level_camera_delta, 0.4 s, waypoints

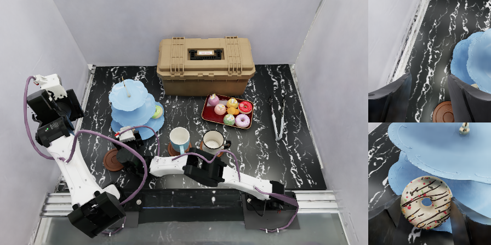R -273 882 469, -28 5 96, 96 -1 28, 61. L -427 662 458, -27 48 84, 95 -1 31, 49. Camera 947, -2 86 51, 100 3 0

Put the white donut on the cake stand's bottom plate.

R504503502501502498493 L500500500500500500501
